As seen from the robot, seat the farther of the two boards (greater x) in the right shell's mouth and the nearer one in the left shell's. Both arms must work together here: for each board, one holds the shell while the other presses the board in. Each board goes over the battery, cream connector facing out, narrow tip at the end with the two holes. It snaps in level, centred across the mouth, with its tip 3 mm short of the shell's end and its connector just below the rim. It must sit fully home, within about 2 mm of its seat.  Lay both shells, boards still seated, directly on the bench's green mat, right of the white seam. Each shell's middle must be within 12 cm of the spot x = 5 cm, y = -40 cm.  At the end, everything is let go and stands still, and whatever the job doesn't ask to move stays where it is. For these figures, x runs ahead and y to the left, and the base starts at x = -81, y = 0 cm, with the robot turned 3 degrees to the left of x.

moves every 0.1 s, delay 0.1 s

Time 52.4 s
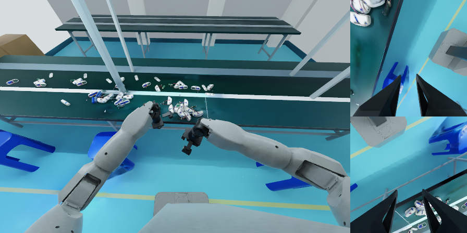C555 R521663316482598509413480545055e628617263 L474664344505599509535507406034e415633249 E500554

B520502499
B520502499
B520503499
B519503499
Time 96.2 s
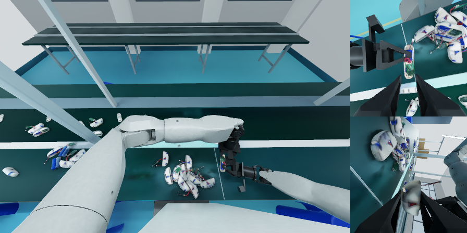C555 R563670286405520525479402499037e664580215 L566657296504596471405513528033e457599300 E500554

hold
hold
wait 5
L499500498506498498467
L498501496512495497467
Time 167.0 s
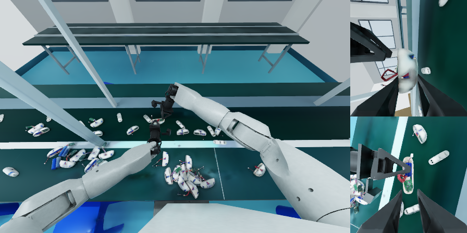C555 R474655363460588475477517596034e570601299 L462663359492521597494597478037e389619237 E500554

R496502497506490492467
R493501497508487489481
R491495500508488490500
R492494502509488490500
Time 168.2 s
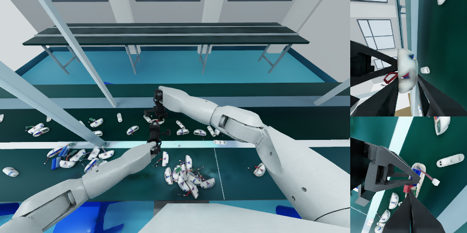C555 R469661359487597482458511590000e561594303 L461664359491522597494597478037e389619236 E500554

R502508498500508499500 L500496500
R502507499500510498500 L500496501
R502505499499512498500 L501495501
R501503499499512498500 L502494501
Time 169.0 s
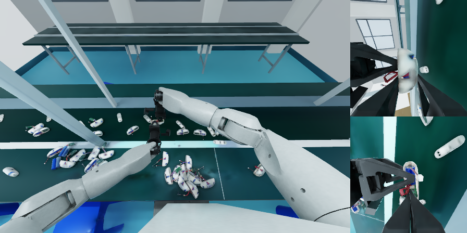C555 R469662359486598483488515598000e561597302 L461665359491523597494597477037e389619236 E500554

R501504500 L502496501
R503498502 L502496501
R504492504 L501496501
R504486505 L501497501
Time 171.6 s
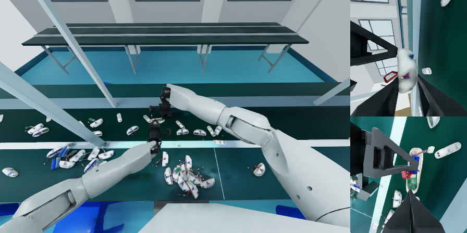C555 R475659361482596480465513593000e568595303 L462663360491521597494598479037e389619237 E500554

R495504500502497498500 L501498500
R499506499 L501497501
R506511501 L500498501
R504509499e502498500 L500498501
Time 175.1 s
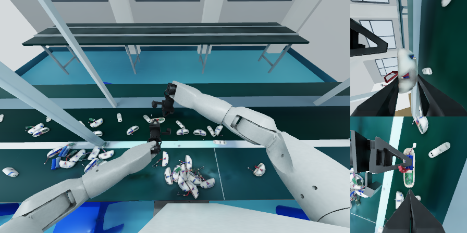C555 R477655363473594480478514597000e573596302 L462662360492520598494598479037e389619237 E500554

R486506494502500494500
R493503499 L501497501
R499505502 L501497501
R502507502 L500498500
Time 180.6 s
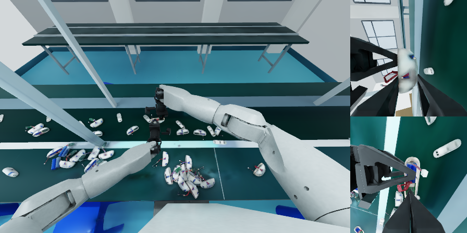C555 R472659361488598485474512596000e564593304 L462661360492518598493598481037e389619237 E500554

R518483506494504516500 L494513496495498500490
R512487504497503510500 L494512497496498501490
R504490501499501504500 L496508497
R498491500 L497503499
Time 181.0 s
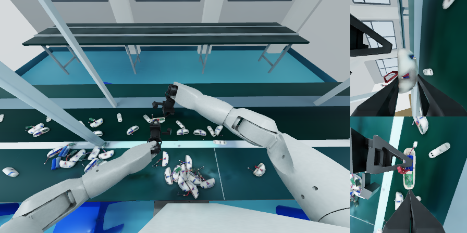C555 R479655364469593480477513597000e575597301 L463661360493519598494598480037e390619237 E500554

R491487499 L498502499
R493486500 L498501499
R495487501
R498491501
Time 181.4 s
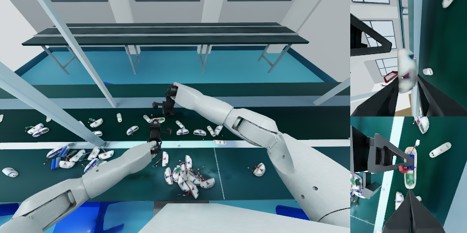C555 R478655363469593480476513596000e575597301 L462662360492520598494598480037e390619237 E500554

R499493501
R499494501
R500496501
R500498500
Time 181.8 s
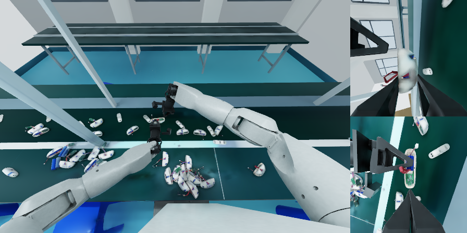C555 R478654363468593480476512596000e575597301 L462662360492520598494598479037e390619237 E500554

hold
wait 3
R510487503 L505498497498502500490
R519476506 L510498495496503501490
R523470509 L510497495496503501490
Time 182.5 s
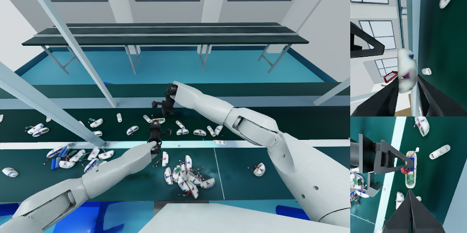C555 R478652362468592479475513596000e576596302 L463664358492523597493597477037e389619237 E500554

R534478515501501498500 L519489494495505502490e498496502
R541488512501501497500 L526490489491507503490e498495504
R537493508501501497500 L527490487491508502490
R538496505 L527488488492508502490
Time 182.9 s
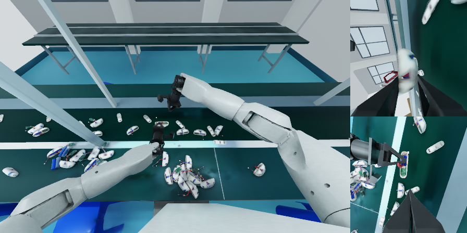C555 R489643366469593480476513596000e584591303 L470665354498535594488593465037e388617239 E500554

R538496506500500497500 L527490488490508503490
R535496505e524485500 L525488492492507502490e502498507
R536495507501500497500e525483500 L526484493493507502490e505502504
R538492508502500497500 L530489487491508502490
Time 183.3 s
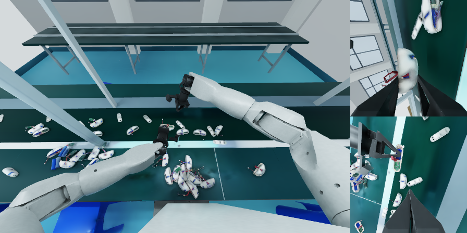C555 R501643367472594479476515596000e592589302 L479665348505548587481586453037e387614243 E500554

R535492509 L531498481489509502490
R536494508501501498500 L531491487491508502490
R539495507500501497500 L529487491492508502490e512505509
R535495506e521484498 L529486493493508501490e514509504
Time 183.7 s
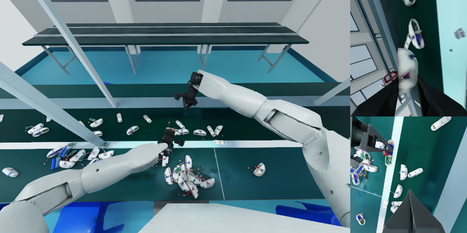C555 R515641369474594479476515596000e602585301 L489665341511563577472576441037e389615247 E500554

R536494507501500497500e522482498 L534491487493508501490
R538492508 L536501477488508502490
R536492508502500498500 L535497481489508502490e520509510
R537494507 L536488489493508501490e523512509
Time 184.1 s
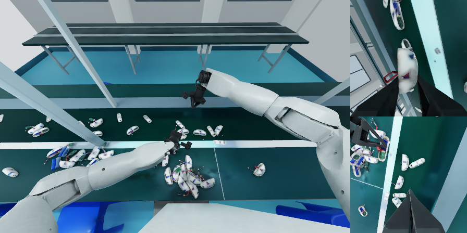C555 R528640371477595479476515596000e609580300 L501665333516575564463565433037e395617251 E500554

R537495506501500497500 L537490488494507501490
R537495506500500497500e518482496 L539499479490508502490
R525495505e513482499 L527497486494506501490
R524492506501501498500 L526493492496505500490e521511503
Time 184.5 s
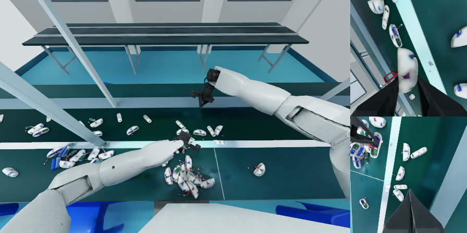C555 R540639372481596479476516596000e616577298 L514664327520582553456556430037e403621255 E500554

R527491509 L527495490495505501490e525513502
R533494507501500498500 L535499482492505501490
R526496505 L530501483493505500490
R526496505 L527500486494505501490
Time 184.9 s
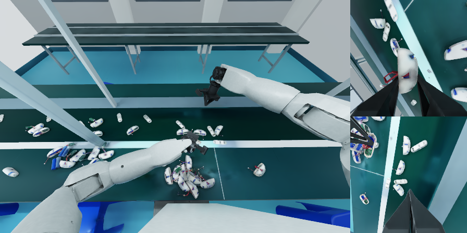C555 R549637375481596480477515596000e620573297 L524663322522587545451550428037e412625257 E500554

R527496505501501498500e511485497 L527499488494505502490e526509505
R532496505501501497500e513482497 L532499487494505502490e532510505
R522493505 L529495489497504499490
R523491508 L528498486495505500490
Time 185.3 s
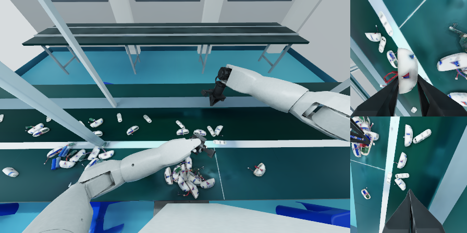C555 R558638375485597479477517596000e624570295 L533664318522591537446542427037e421628260 E500554

R526494507501500499500 L527502484493505502490
R531496505500500498500 L533502481492506502490
R523496503 L528496488496504500490e525505504
R525496504501501498500e508488497 L526496489496504501490e525504504
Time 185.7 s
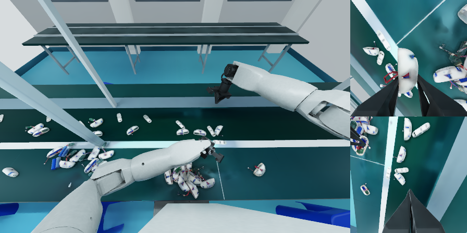C555 R566635377485597480477516596000e627567294 L544666310522594526441534427037e430631262 E500554

R527496504501500498500e508487497 L529500484494505502490
R530493506501500498500 L534502482493506502490
R523492507 L527498487495504500490
R523494506501501498500 L526498487495504500490
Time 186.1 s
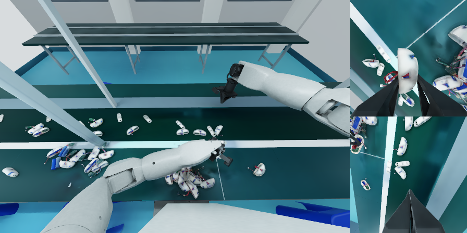C555 R576635378487597481478516596000e629565293 L554667304521596518436527428037e440632264 E500554

R525496504 L527501485494505501490e524495512
R530496504500500498500 L533502483493505502490e530493515
R522496503 L526497490496504501490
R523496504500501498500 L526497490496503500490
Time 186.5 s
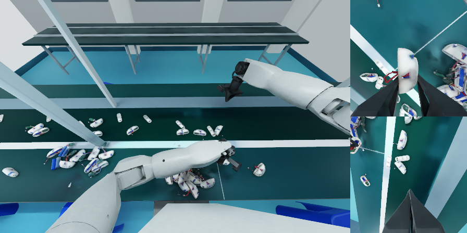C555 R584633380488597481478516596000e631563292 L564669298519598508431519430037e449631267 E500554

R523497503500501498500 L528501486495504501490
R528496504501501497500 L532505482493505502490e531493509
R520497503 L526499487496504500490e522491512
R519496503 L525500489497503500490
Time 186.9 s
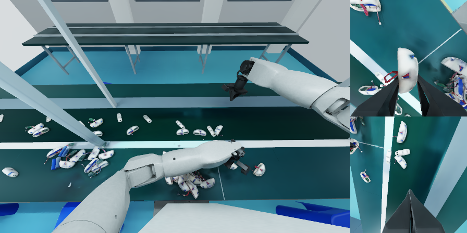C555 R591632381490598481479516596000e632562291 L574671291517598499428512432037e459631268 E500554

R518497502 L527504490497502500490
R520497503500500498500 L532509485496503501490
R516497502 L526502487497503500490e522492506
R510497501 L524507485e519493504
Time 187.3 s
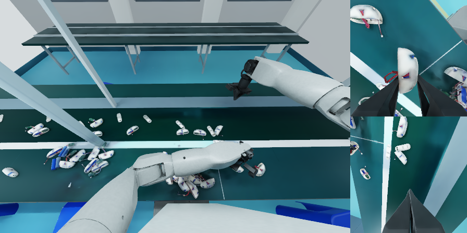C555 R597632382492598481479517596000e633562290 L583674288516599494426508433037e468630269 E500554

R505498500 L524513487
R504499500 L527518492
R503499500 L520511491
R503499500 L519509487
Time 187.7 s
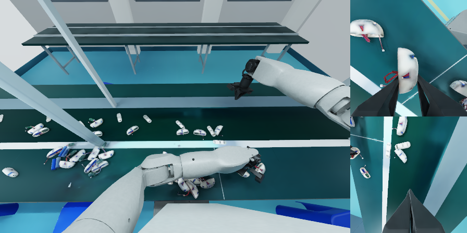C555 R598632382492598481479517596000e634562290 L592680283516598493425508434037e476629268 E500554

R503499500 L518510489e516498495
R503498500 L518512491e516497495
R502498500 L515508491
L513505493
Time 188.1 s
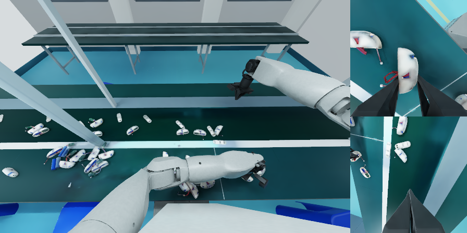C555 R599632382492598482479517596000e634562290 L597685279516599493424508435037e482629266 E500554

L511503494
L508503495
L506501497
L503502498
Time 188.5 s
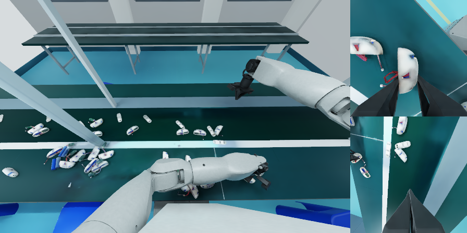C555 R599631382492598482479517596000e634561290 L601687277516598493425508435037e485629264 E500554

L502504499
L501506499
L501505499
L502503499
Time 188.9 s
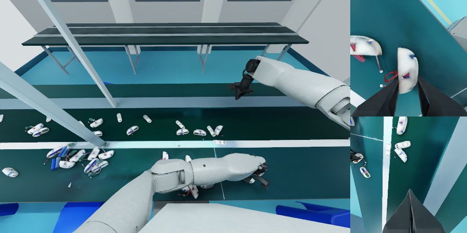C555 R599631382492598482479517596000e634561290 L601689278516598493425508434037e485630263 E500554

L502501499
L502499498
L502498498
L502498499
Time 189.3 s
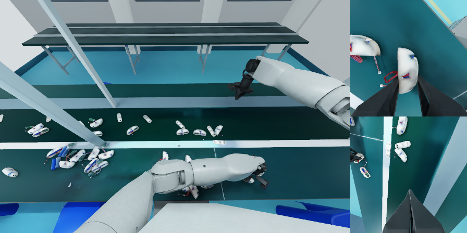C555 R599631382492598482479517596000e634561290 L601690278516598493425508434037e485630263 E500554

L502498499
L502497499
L502498499
L501498499
L500498499
hold
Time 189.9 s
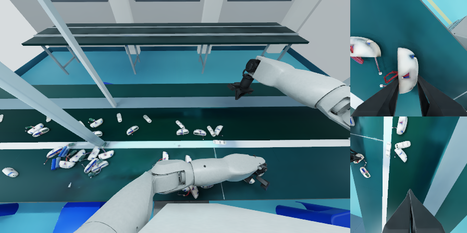C555 R599631382492598482479517596000e634561290 L602690277516598493425508434037e486630263 E500554

hold
L499499501500500500520
L500499501500500500520
L500499500500500500518
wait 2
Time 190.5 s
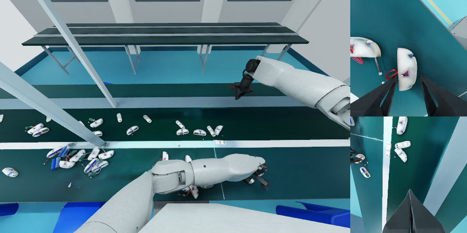C555 R599631382492598482479517596000e634561290 L602690277517598493425508434055e486630263 E500554

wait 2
L499491501
L498483501
L496472503
L494466505
L493458507
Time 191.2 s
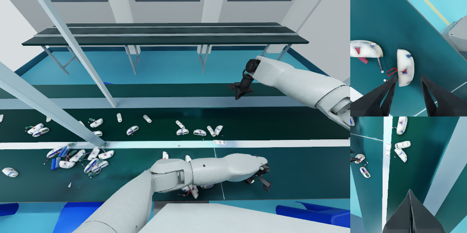C555 R599631382492598482479517596000e634561290 L601684276517598492424508435055e485629265 E500554

L492452508
L495468506
L498486505
L498498502
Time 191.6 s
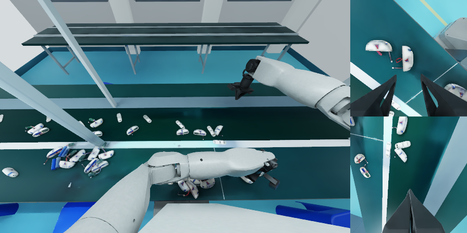C555 R599631382492598482479517596000e634561290 L599670277517598493424509436055e482626270 E500554

L498501500
hold
hold
hold
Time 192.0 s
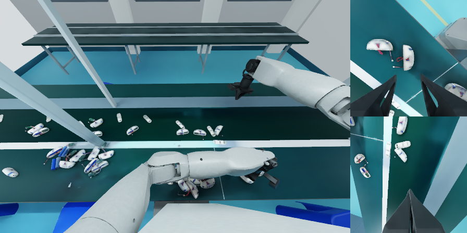C555 R599631382492598482479517596000e634561290 L599669278518598493425509435055e482626271 E500554

hold
hold
hold
hold
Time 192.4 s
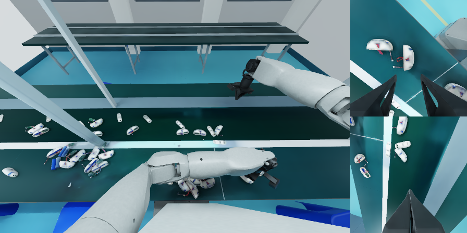C555 R599631382492598482479517596000e634561290 L599670278518598493425509435055e482626271 E500554

hold
hold
hold
hold
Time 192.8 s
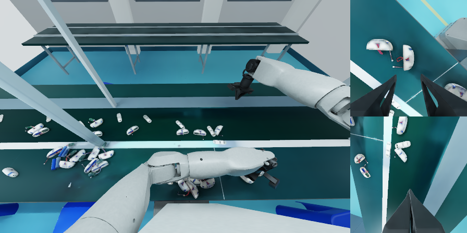C555 R599631382492598482479517596000e634561290 L599670278518598493425509435055e482626271 E500554

hold
hold
hold
hold
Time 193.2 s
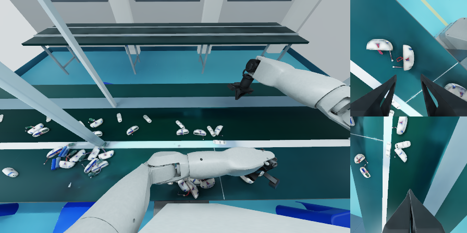C555 R599631382492598482479517596000e634561290 L599670278518598493425509435055e482626271 E500554

done
